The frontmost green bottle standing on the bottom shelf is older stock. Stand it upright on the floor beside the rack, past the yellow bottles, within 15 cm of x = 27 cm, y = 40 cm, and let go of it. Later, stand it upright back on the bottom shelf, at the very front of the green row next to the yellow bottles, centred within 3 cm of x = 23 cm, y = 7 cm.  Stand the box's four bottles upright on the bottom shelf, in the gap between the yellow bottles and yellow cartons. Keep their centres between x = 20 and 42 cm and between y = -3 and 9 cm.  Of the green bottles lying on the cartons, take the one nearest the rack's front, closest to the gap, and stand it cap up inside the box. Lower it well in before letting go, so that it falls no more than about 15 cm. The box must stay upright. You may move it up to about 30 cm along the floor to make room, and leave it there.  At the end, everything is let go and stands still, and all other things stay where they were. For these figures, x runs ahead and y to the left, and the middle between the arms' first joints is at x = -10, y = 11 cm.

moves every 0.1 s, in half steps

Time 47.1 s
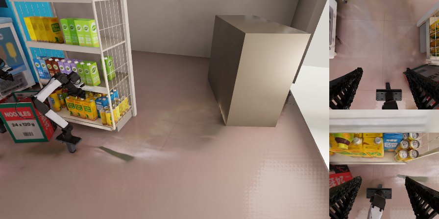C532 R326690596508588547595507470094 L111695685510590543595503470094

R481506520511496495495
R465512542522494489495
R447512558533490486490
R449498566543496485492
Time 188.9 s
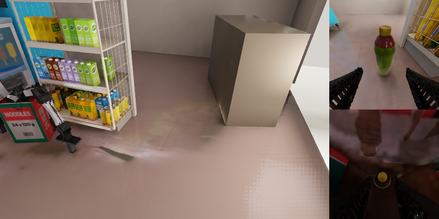C532 R169725601426566488487503599050 L153755700546539580586502450094

R482588497497502484500
R481582500498502486500
R479574500499502490500
R477570501500502492500
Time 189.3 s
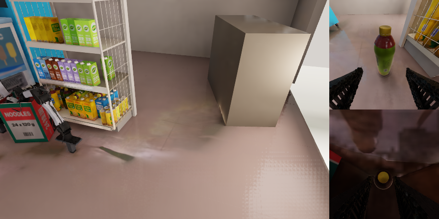C532 R167729600427567487486504599050 L153755700546539580586502450094

R477570501498504492500
R480570502497504490500
R484568501497504490500
R486562502497504490500
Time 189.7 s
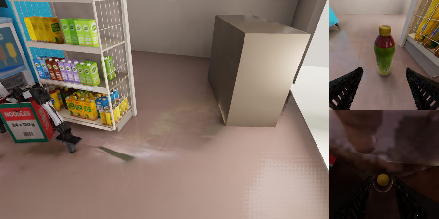C532 R166731600427567487486504599050 L153755700546539580586502450094

R488558502497504490500
R490558501496504489500
R490560501496504489500
R494556500496504489500
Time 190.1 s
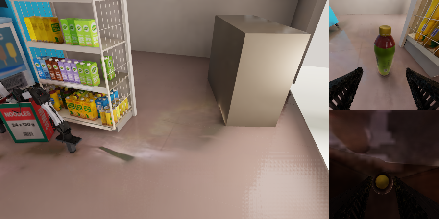C532 R165735600428568487487504599050 L153755700546539580586502450094

R500540500498502492500
R501516502
hold
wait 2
R502500499500500500495
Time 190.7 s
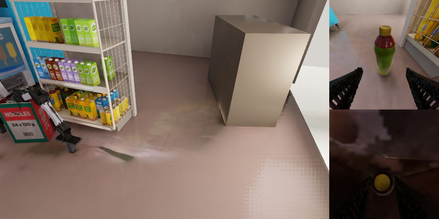C532 R164738600430570487487505599049 L153755700546539580586502450094

R502500499500500500495
R502500499500500500490
R502500499500500500490
R502502499499500498490
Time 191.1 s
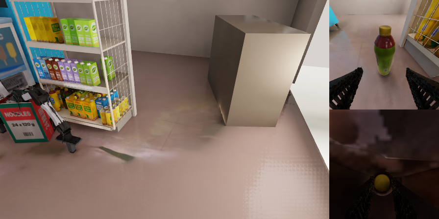C532 R164738600430570488487505599036 L153755700546539580586502450094

R504502499499500498490
R504502499499500498490
R504502499499500498490
R504502499499500498495
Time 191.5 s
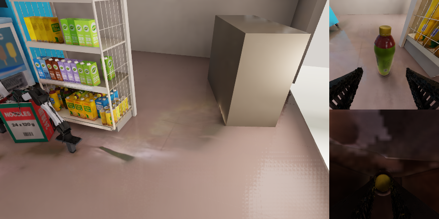C532 R164738600430570487487505599030 L153755700546539580586502450094

R504502499499500498495
R515484502500504500495
R528466504500506500505
R548432506499512504500
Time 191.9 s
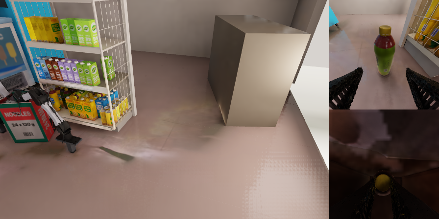C532 R165738600430570488488505599030 L153755700546539580586502450094

R563398508499516509500
R572356509498522520500
R552358511498518521500
R525360513502512527500
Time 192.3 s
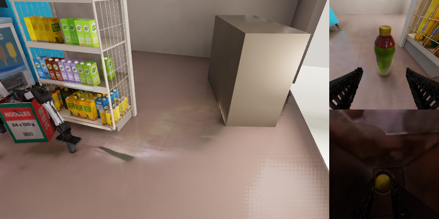C532 R177737600435575491498510599030 L153755700546539580586502450094

R512318517509512543500
R493316512513508550500
R487316512516504552500
R475324514518500551500
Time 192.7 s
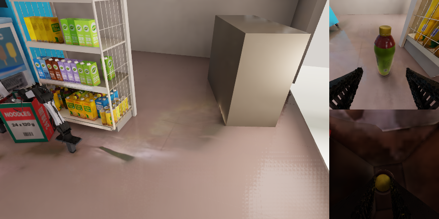C532 R180734600435576493503512599030 L153755700546539580586502450094

R471340515517498549500
R471350513517498547500
R471350513517498547500
R471354513516498545500
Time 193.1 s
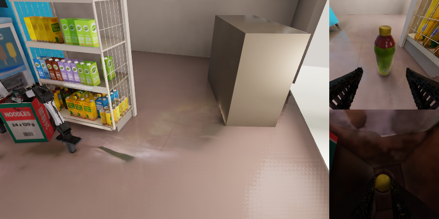C532 R181730600432574494504511599030 L153755700546539580586502450094

R488320514518504553500
R486344510517504547500
R505334511515510550500
R517338514514516552500
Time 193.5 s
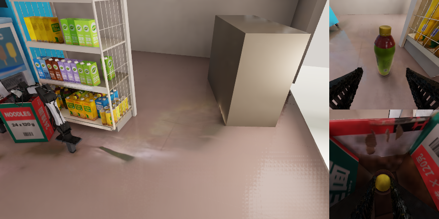C532 R183710602421561501507507599030 L153755700546539580586502450094

R531340518512522553500
R536330520515526556500
R515358522517520547500
R513342527522522552500
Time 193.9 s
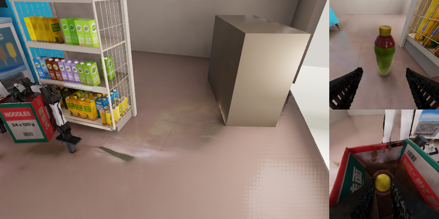C532 R191695601414550508515510598030 L153755700546539580586502450094

R517330535526526557500
R511358536524524549500
R520336538528528556500
R527318540531532561500
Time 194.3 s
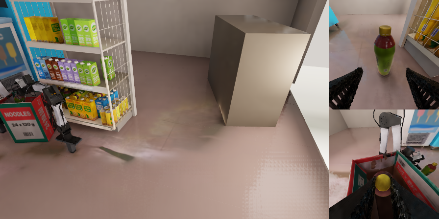C532 R195683602409539517522510597030 L153755700546539580586502450094

R519342536532528555500
R530322535535530560500
R519348534531524553500
R530332535534528556500
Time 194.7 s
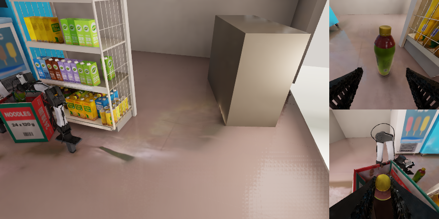C532 R199672603407526526529508596030 L153755700546539580586502450094

R523352533530526551500
R537328531535530558500
R530344529533526553500
R544318528537530560500
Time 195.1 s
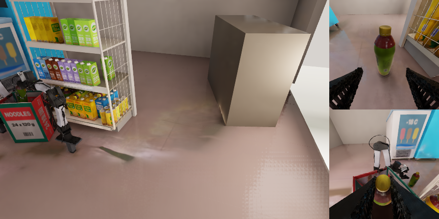C532 R202663605407517532534506594030 L153755700546539580586502450094

R537336526535526554500
R530354524532524549500
R544328526536528556500
R539340524533526553500
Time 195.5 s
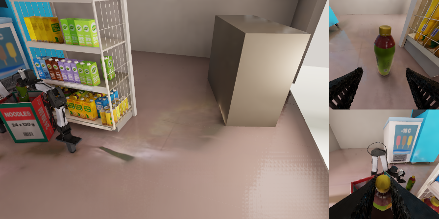C532 R204657606408509538538504592030 L153755700546539580586502450094

R537346520532524551500
R534354515529520547500
R555324516536526556500
R553328515536526556500
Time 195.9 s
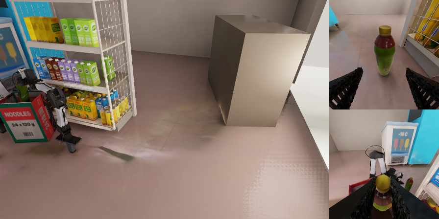C532 R205654607409505541541504591030 L153755700546539580586502450094

R553332515535524554500
R547342511532522551500
R540354509531518547500
R560326511536526556500
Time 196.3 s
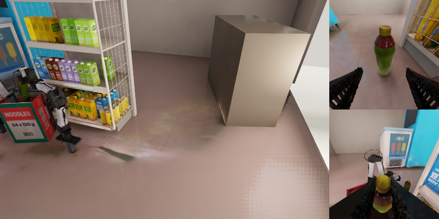C532 R207650608410500544544503590030 L153755700546539580586502450094

R558330511535526554500
R557334508535524552500
R551346501534518548500
R546360499531514545500
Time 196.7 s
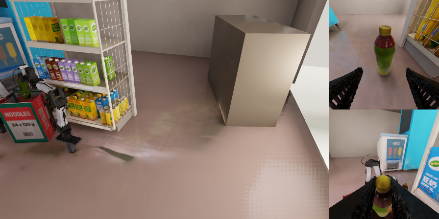C532 R209645609413493548548502588030 L153755700546539580586502450094

R566358503536520548500
R562366504533520546500
R583360506536526550500
R589366504538526549500
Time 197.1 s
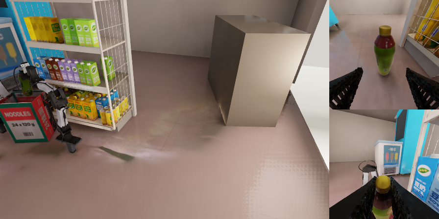C532 R215637610417482552553501585030 L153755700546539580586502450094

R591392503537526545500
R583422506533526540500
R567450507527522534500
R549470508523518526500
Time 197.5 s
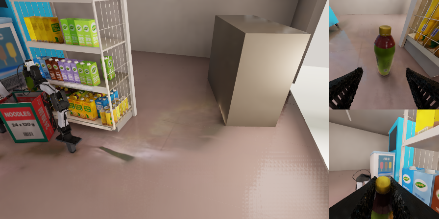C532 R226629611425467557560500580030 L153755700546539580586502450094

R538478509520516523500
R534478508519514521500
R535474504517514520500
R537470503517514520500
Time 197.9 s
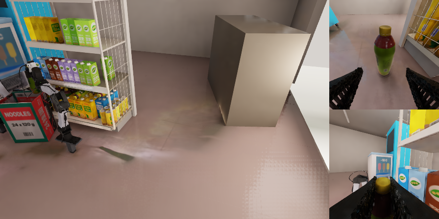C532 R229630612428463559563499578030 L153755700546539580586502450094

R536470501517512520500
R534474502517512520500
R526480504515512516500
R518482505513510515500
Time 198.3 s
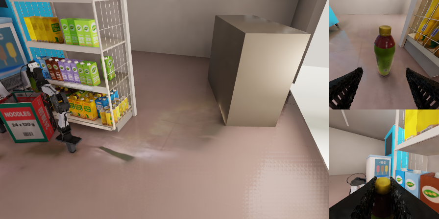C532 R232628612430459559565499576030 L153755700546539580586502450094

R514484504512508513500
R512486505510508512500
R512486505510508512500
R509486503510508512500
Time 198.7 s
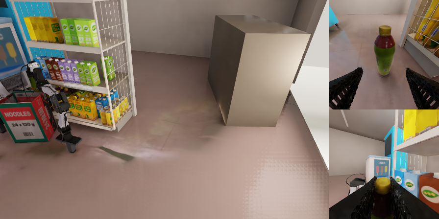C532 R233628612432458560566499575030 L153755700546539580586502450094

R509486503510506512500
R508482500509504510500
R505480496509502510500
R503482497507500508500
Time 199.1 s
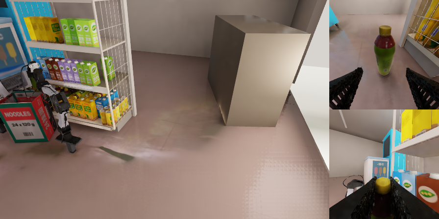C532 R234628613434455561568499573030 L153755700546539580586502450094

R501486498506500506500
R498492499504498505500
R498494499
R496496499
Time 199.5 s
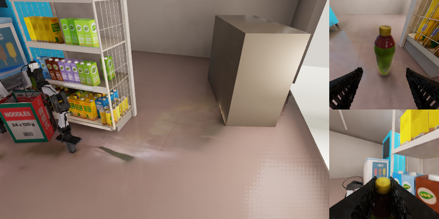C532 R234627612435454560568499573030 L153755700546539580586502450094

R496496499
R498496499
R499494498
R501492498
R503488495
